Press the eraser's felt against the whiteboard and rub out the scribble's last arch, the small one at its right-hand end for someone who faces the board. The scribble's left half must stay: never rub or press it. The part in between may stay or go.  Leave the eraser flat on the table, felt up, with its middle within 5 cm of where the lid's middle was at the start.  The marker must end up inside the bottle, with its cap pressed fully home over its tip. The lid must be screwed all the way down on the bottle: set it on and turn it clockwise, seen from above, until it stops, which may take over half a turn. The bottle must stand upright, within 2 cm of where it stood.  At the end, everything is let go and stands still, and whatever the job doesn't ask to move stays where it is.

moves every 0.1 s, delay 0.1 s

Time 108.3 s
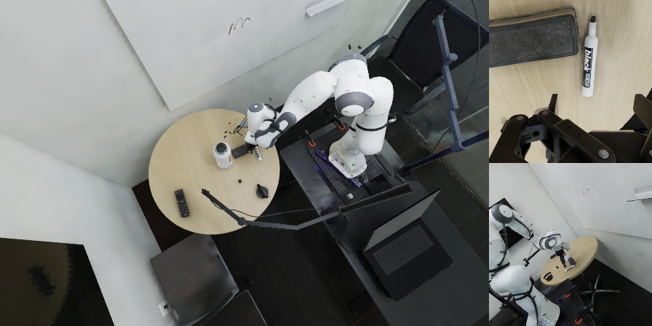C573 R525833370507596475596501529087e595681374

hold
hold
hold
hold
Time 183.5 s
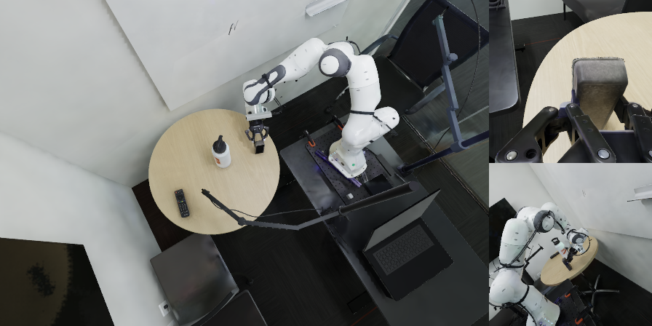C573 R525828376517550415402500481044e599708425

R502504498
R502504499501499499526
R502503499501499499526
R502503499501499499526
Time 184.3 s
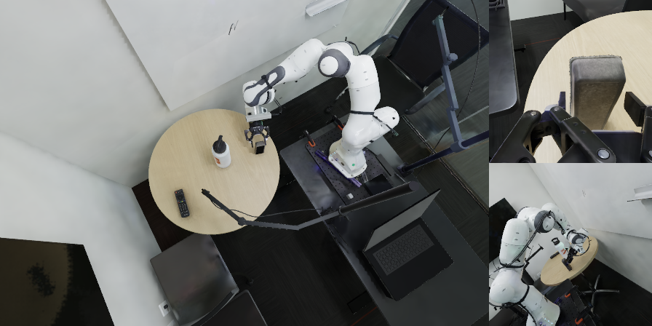C573 R525830375517551416402501481073e598708424

R506494500531498505508
R509487500543498507510
R513482500551497508500
R516481501557497509500
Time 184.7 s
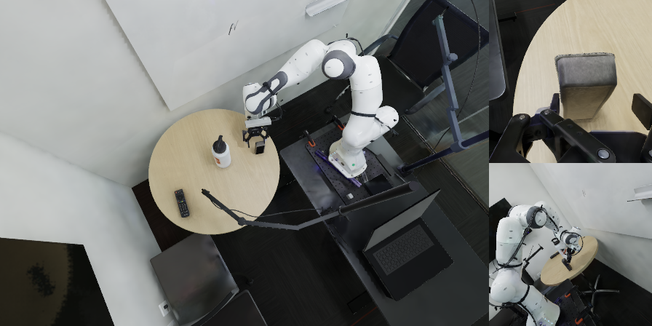C573 R521832375512572432401500483085e598698415

R519481503559497509500
R520483507558498510500
R518485510551499509500
R514485509537500509500
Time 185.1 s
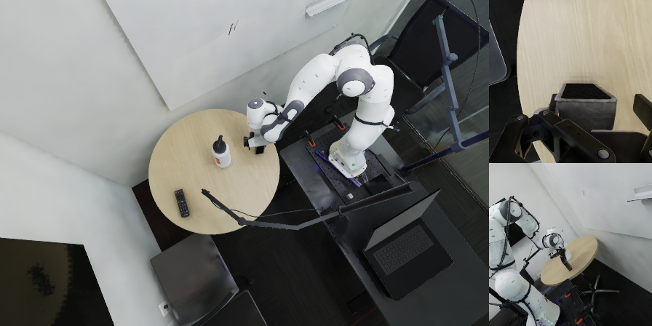C573 R522830374506598483402503481087e599681389

R511488509532500508493
R507492511525500507493
R506495511528500507495
R505496508523500505500
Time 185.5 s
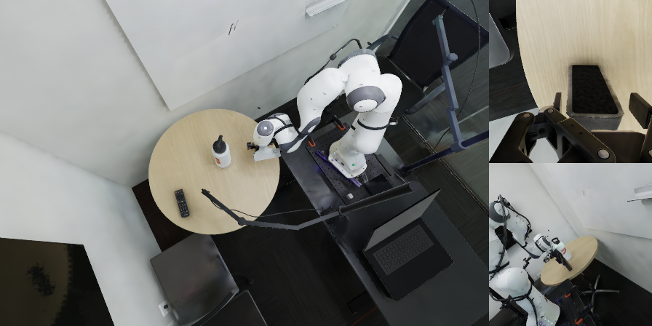C573 R524828375498598517402502481079e602676374

R505495508528501505492
R502493509532501506492
R499493509530500506490
R496495506525500505500
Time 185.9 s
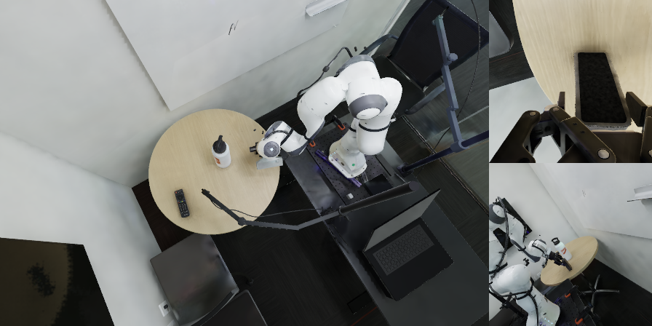C573 R526827376493590543402501482071e601676368

R495498507516500503500
R495501509509500501500
R495502510505499500500
R496502511504499499500
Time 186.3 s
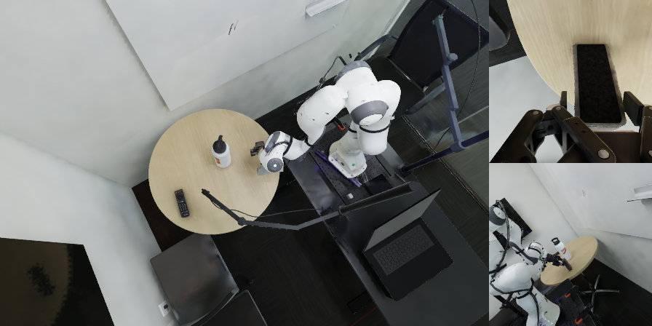C573 R526826375490582556401500483067e600677363

R497502509503499499500
R498502507503499499500
R498502504
R499502503
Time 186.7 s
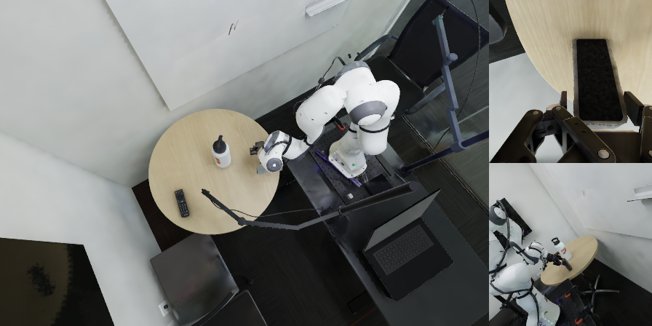C573 R525826377490581558402501482067e599678363

hold
hold
hold
hold
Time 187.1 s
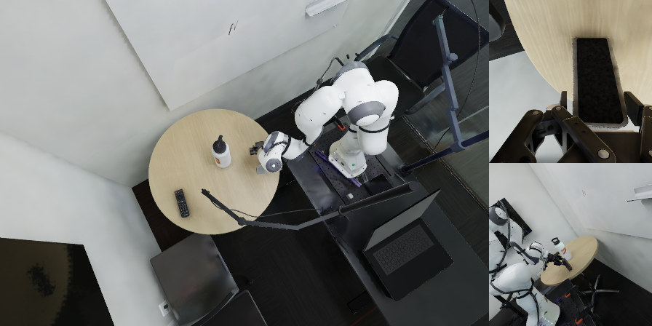C573 R525827378490580559402501482067e598678363

hold
R500499500500500500460
R500500500500500500460
R500500500500500500460
R501500500500500500460
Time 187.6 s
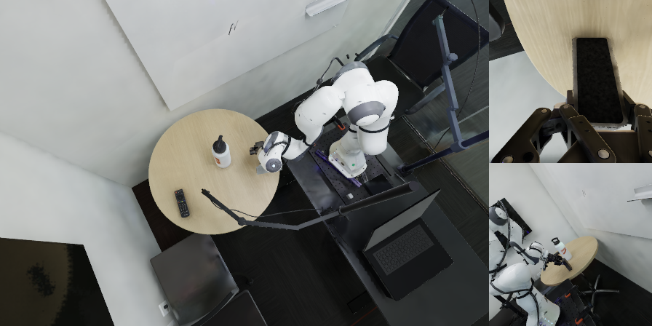C573 R525826378490580559402501482050e598678363

R501500500500500500460
R501500500500500500460
R501500499500500500460
R501500499500500500460
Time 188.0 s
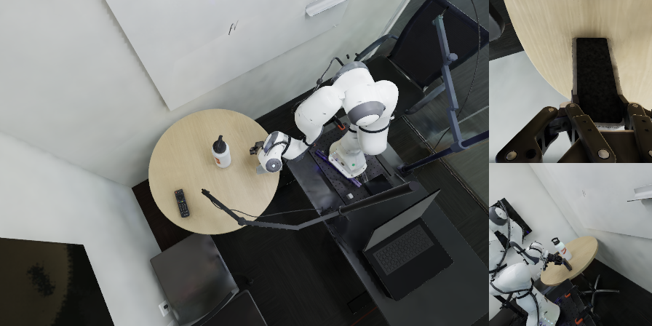C573 R525826378490580559402501482044e598678363

R501497499
R501494499
R501487496494500499490
R500479492489500498490
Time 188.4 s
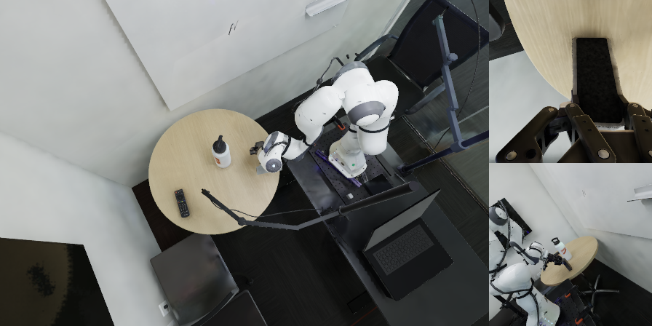C573 R525826378490580559402501482044e599678364

R501474481478499496490
R501470471470498494490
R503475459464497493490
R504481451461496493490
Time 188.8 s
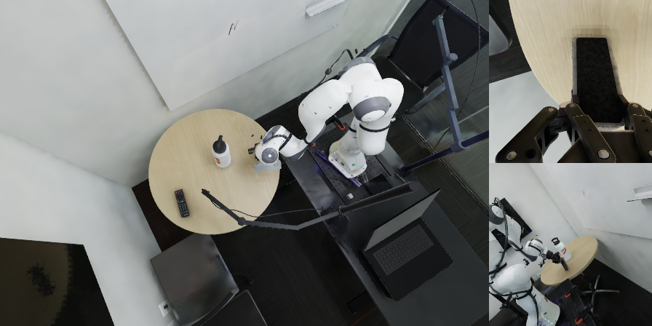C573 R524822372496591541401503484044e603675366

R504493445460496494490
R503498459471496497490
R501505457471496497490
R500513450466497496490
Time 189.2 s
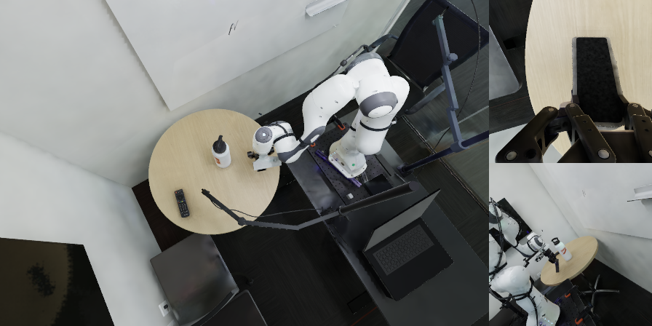C573 R525820357503600505402504481044e607674368

R497521439460497494490
R493531436455498492490
R489539434451498491490
R487545440450499490490
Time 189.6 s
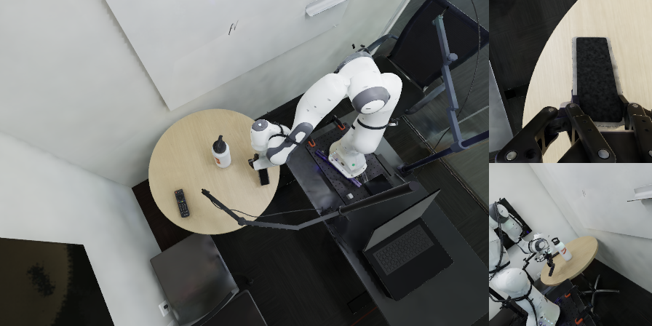C573 R528825339511594468403504477044e600678375

R484548447451500490490
R483545461459501492490
R483540471466501494490
R484530481478502497490
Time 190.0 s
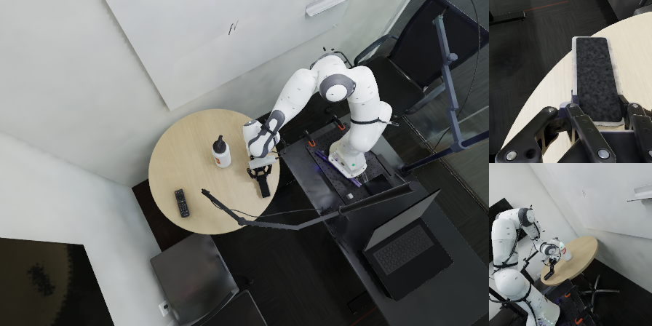C573 R528838326521571433404504473044e584696393

R486520487486502499490
R489511492493501500490
R492504495496501501490
R495501497
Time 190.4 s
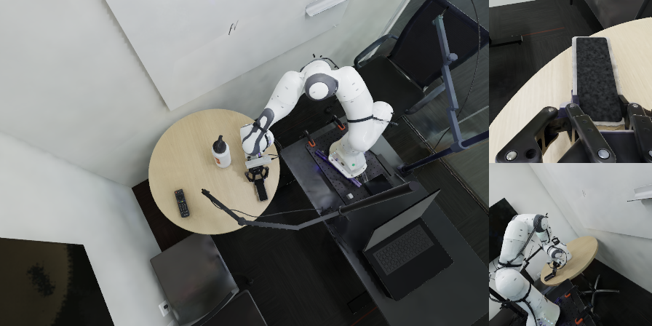C573 R525845322522560423403502474044e577710401

R497500499
hold
hold
R500502501499500500524
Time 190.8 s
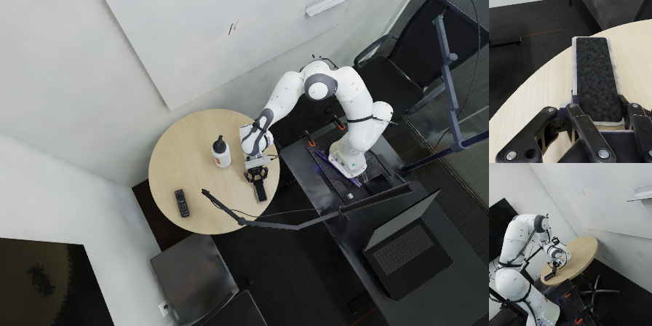C573 R524844322521560423403502474044e577711402

R500502501500500500524
R500502502500500500524
R500502502501500500517
R500501502501500500509
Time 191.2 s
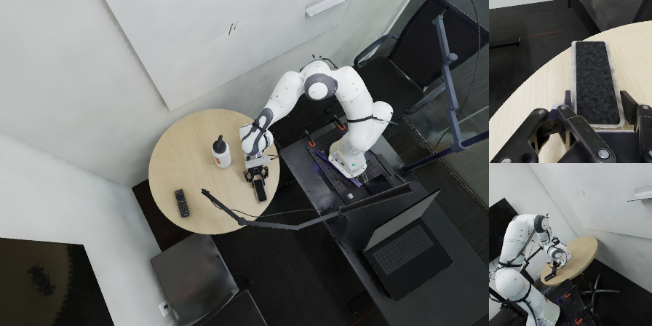C573 R524844322521559422403501475063e577711402

R501499501
R500489503
R500480505
R499465510501499500510
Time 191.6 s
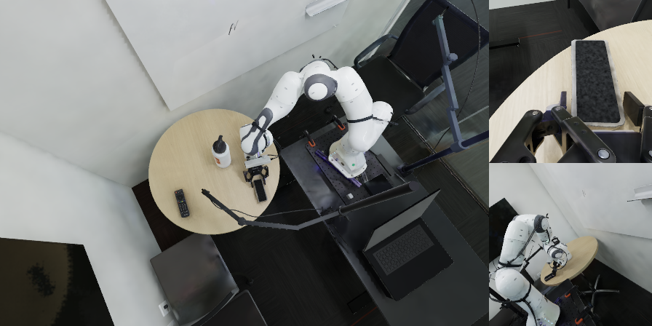C573 R524844322521559422403501475068e577710401

R498452514501500500510
R499445517502500500515
R501444517503501499506
R506455514503501498508
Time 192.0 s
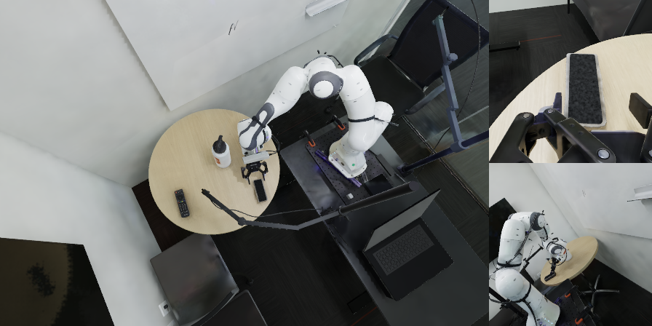C573 R521833324521557421403499474082e581704401

R510467511504501498500
R511481506504501498500
R511490504503501497500
R511494502503501497500
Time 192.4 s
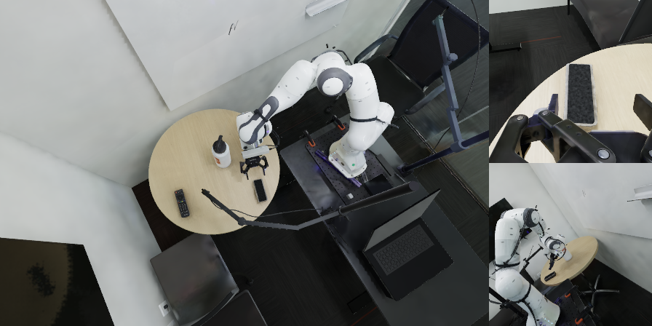C573 R520824327521558421404499473087e586697399

R509496502502502497500
R508496502502502498500
R507496502502502498500
R506496503502501498500
